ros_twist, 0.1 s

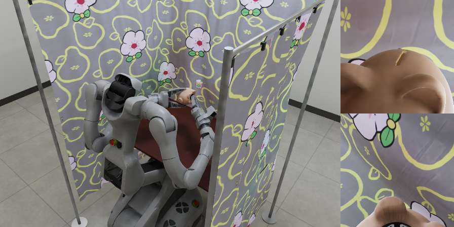R 495 -42 285, 58 77 26, 64 -23 -74, 1. L 470 12 275, 84 -54 -8, 19 15 97, 101. Camera -807 -933 1236, 63 53 -56, 64 -77 0

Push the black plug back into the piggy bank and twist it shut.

right_twist: {linear: {x: 0.000, y: 0.000, z: 0.000}, angular: {x: 0.05, y: 0.35, z: 0.00}}
right_gripper: {position: 0.000}
left_twist: {linear: {x: 0.000, y: 0.000, z: 0.000}, angular: {x: 0.00, y: 0.00, z: 0.00}}
left_gripper: {position: 0.062}
